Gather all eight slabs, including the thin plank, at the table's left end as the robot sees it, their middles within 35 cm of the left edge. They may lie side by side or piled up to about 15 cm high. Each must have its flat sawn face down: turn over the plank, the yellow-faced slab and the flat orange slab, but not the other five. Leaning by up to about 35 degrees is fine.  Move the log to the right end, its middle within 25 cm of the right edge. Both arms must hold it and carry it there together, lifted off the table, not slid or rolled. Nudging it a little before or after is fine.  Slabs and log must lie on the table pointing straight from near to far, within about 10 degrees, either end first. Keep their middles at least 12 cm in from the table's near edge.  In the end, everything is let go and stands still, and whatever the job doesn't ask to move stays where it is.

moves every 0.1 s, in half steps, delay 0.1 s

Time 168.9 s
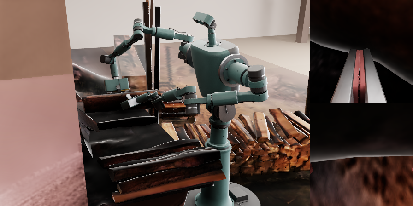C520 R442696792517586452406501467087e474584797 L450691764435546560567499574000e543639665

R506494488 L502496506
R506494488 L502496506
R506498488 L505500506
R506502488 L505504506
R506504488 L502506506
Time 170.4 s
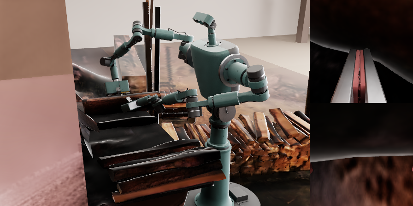C520 R443700791518585451406501467087e473587798 L451695763435546560567498574000e545643666

R498498501 L504502499
R500498503 L504502499
R500498503 L503502498
R500498503 L502500496
R498500504 L502500496
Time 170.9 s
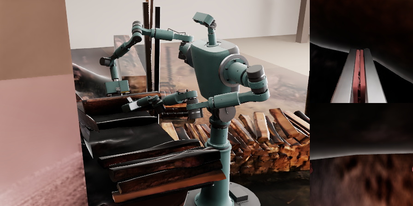C520 R443699792519584449406501466087e472588799 L452695763435546561568498573000e545644664

R498500504
R498498504 L503500498
R499498506 L503500498
R498500507 L502500496
R498500507 L502500496
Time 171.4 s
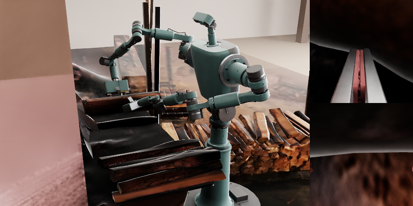C520 R442698792519584449406500465087e472588800 L453695763436545562568498573000e545645662

R498500507 L502500496
R499500506 L502498496
hold
hold
hold
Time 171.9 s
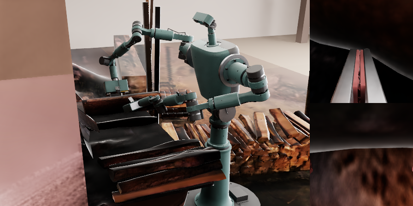C520 R442698792519583448406500465087e472587801 L454695762436546562568498573000e544645659

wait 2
R493472513504500505500 L508484478
R488446527505502509500 L515468458
R492438519509504521500 L521458440499496498540
R495440507513504533500 L524452427497490500540
R502432480521504530500 L532446421497488500540
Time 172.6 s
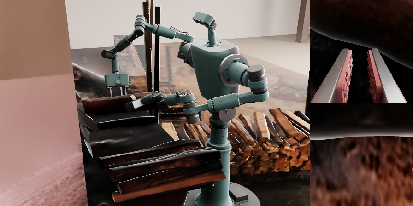C520 R441688797508588453406491466087e478577797 L459688753435547560567498574022e540642646

R512428460527506522500 L534446420496486498540
R525438435531504511500 L537450415496484495538
R533446416534502501500 L536454410496484495521
R533470410536500500500 L531468404497478492505e498462433
R532490414538500503500 L529480401497474490500e501466443
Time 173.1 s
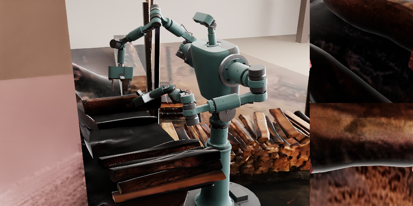C520 R446673782496598479406489468087e503564771 L469675731429551549556498583086e537635624

R533504416539500505500 L529488401497472490500
R533512416541498503500 L525498396497470487500
R531528422538498503500 L525504396497470487500
R528538429534498504500 L524502397497468487500
R518560458521498501500 L528502397497468487500e509478460
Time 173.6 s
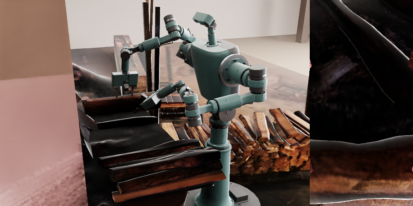C520 R454676760493599514405498467087e525577748 L476674704425560527531496595086e539630611

R506578485509498498500 L528502397497468487500e511476459
R501582502 L525502396496470488500
R501582504 L526504398497470487500
R496556514 L526504398497468487500
R493532523e475502507 L528502397497468487500
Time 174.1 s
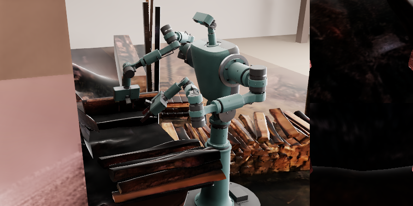C520 R456695758493597521406501467087e524588743 L484675676429570504502497600086e543627600

R490512526e480490510 L528502397497470487500e519476457
R493502526 L528502397497470487500e519472457
R491498525 L513500442498482491500
R490498526 L503500485
R490498526
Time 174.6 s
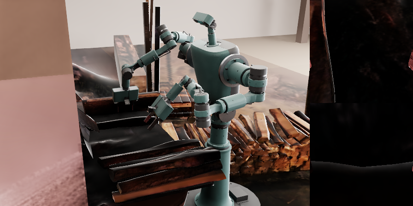C520 R454698764494598521406501467087e519588745 L490675654438577487479500598086e547623592

R489498529
R489496529
R489496529
R488496530
R488498530
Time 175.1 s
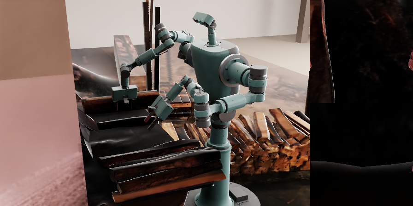C520 R451698770494598520406501466087e516587747 L490675655438577487479500598086e547623592

R500484497
R511470466
R510456451500482500500
R504448446500464500500
R497444444497452500500
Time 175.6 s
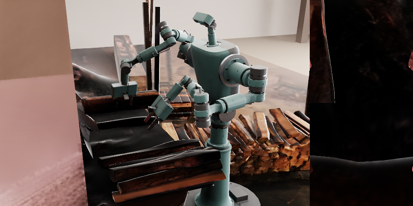C520 R451690766492598520409501458087e520584747 L490675655438577487479500598086e547623592

R492444445499444498500
R491460441499442498500
R492480435499442498500
R491500433499444498500
R490510429499442498500
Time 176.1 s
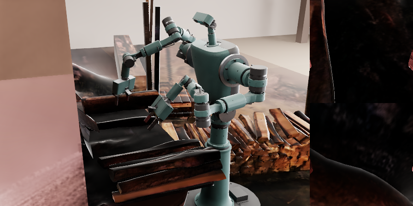C520 R449680750484598512443501418087e525578747 L490675655438577487479500598086e547623592

R491514428499442498500
R491516428499444498500
R491516428498444497500
R491516428498442497500
R491516428499442498500
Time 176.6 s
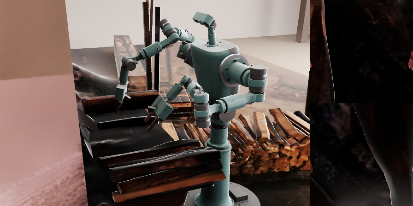C520 R447684730482598501497500400087e522580747 L490675655438577487479500598086e547623592

R491516428499444498500
R495510461499470498500
R501504492
hold
hold
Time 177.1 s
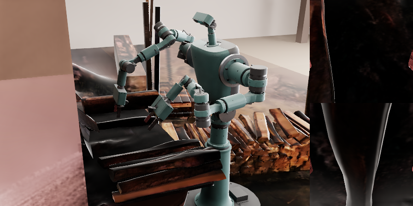C520 R446686718483598495527499404087e517583747 L490675655438577487479500598086e547623592

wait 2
R493524508500498500500
R488546514500496500500
R493552511
R498550504
R501538502
R500526500
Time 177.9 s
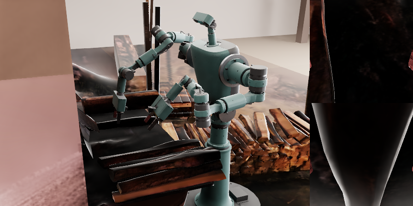C520 R445697720484599494529499404087e514588747 L490675655438577487479500598086e547623592

R500512500
hold
hold
hold
R500504500
R500506500
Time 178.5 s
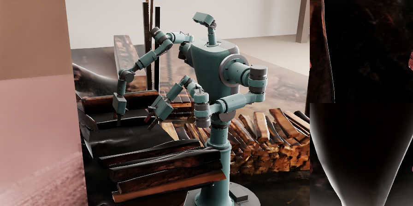C520 R445700720484599494529499404087e513590747 L490675655438577487479500598086e547623592

R500506500
R500506500
R500506500
hold
R500504500
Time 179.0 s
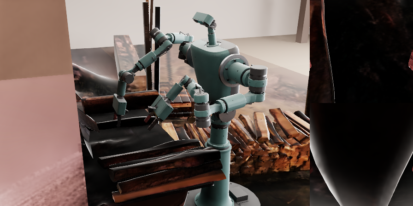C520 R445701720484599494529499404087e513590747 L490675655438577487479500598086e547623592

R500506500
R500506500
R500506500
R500506500
R500504500
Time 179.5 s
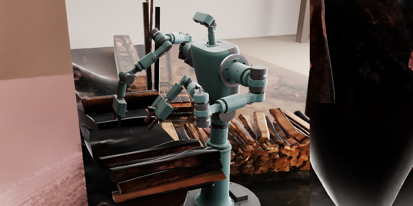C520 R445703720484599494529499404087e512591747 L490675655438577487479500598086e547623592

R500506500
R500508500
R500504500
hold
hold
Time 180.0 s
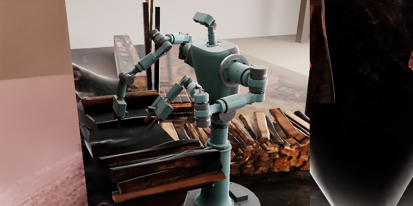C520 R445704720484599494529499404087e512592747 L490675655438577487479500598086e547623592

hold
hold
R501502502500498500460
R501502502500498500460
R500500500500500500460
R498500501500500500460
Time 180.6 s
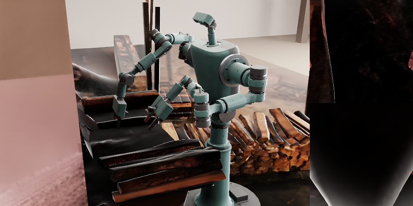C520 R444704720484599494529499404081e512592747 L490675655438577487479500598086e547623592

R500500500500500500460
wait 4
R498494501
R500486500
R506472495
R513462490
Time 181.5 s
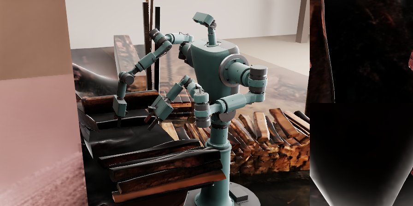C520 R445702720484599494529499404078e513591747 L490675655438577487479500598086e547623592

R532474470494498499460
R548488452490496497460
R553492448492496496460
R553494451492496496460
R554494452492496499490
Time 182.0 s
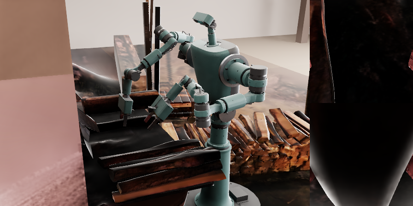C520 R456698711487599489531493405075e520587745 L490675655438577487479500598086e547623592

R553492451492498499490
R545496444493498498490
R536500439
R520516464
R505532493
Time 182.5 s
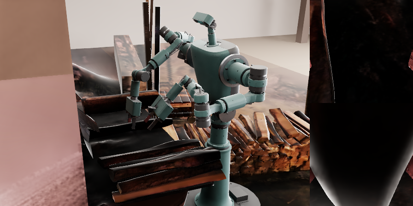C520 R467697697489598483532487406075e526587742 L490675655438577487479500598086e547623592

R501532502
R500522500
R497510500e490500503
Re492494503
hold
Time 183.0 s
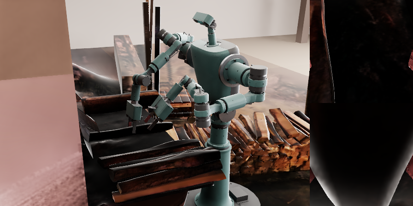C520 R467702696488598483533488406075e525590742 L490675655438577487479500598086e547623592

hold
R500500500500500500514
R500500500500500500512
R500500500500500500509
hold
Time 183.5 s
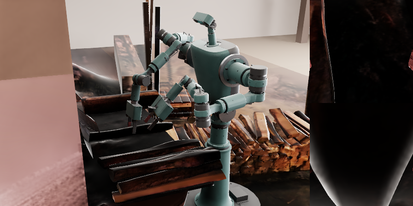C520 R467702696488598483533488406087e525589742 L490675655438577487479500598086e547623592

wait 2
R499464506
R497426510
R495416519
R494418531
R493436559
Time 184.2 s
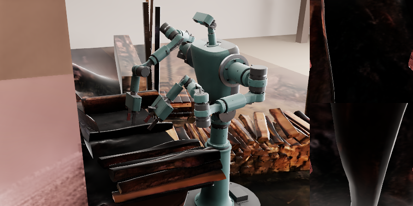C520 R466688700488598483533488406087e528580744 L490675655438577487479500598086e546623593

R492450583
R489458590 L484508535500496500500
R490458594 L469516570500494500500
R492460593 L467518584500494500500
R491460596 L467518584500494500500
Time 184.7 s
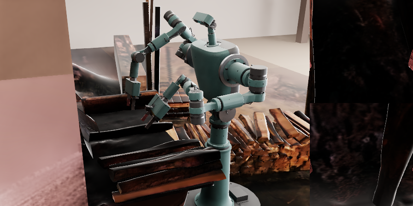C520 R465676723488598483534488407087e531565752 L485677664438577485475499597086e541623602

R491460596 L469518583500494500500
R492462593 L468518582500494500500
R491462591 L468520582500494500500e480490597
R492462593 L468518582500492500500e487490600
R495476555 L467516584498494501500
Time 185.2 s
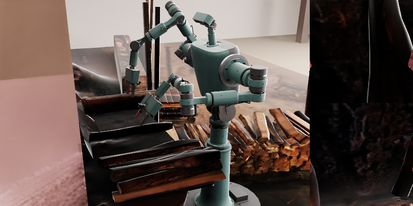C520 R463666748488598483534488407087e530554762 L476683685439577480469499595086e535623627

R498492514 L468518586500494500500
L484512551
L498504517
hold
hold
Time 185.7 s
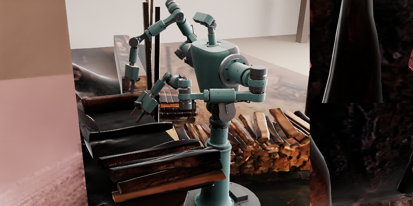C520 R462664753488598483533488406087e530551766 L471685699440577479465499594086e534624643

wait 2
L490522487500504500500
L480544475500506500500
L487552480
L498550494
L500538500
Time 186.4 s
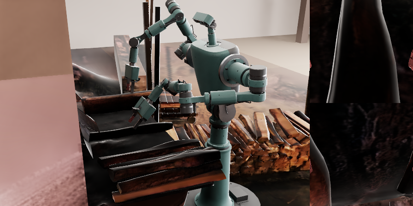C520 R462664753488598483533488406087e530551766 L468694695440577480468500595086e535627640

L500526500
L500512500
hold
hold
hold
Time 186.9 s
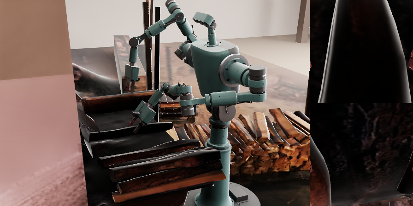C520 R462664753488598483533488406087e530551766 L469699695440577480468500595086e535630641

L500502500
L500506500
L500506500
L500506500
L500506500
L500506500
L500506500
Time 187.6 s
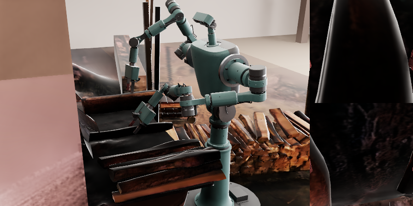C520 R462664753488598483533488406087e530551766 L468700695440577480468500595086e535631641

L500506500
L500506500
L501506502
L502506499
L502506499
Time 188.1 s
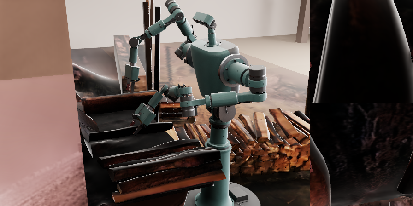C520 R462664753488598483533488406087e530551766 L468701695440577480468500595086e536632641

L500506500
L500506500
L500504500
hold
hold
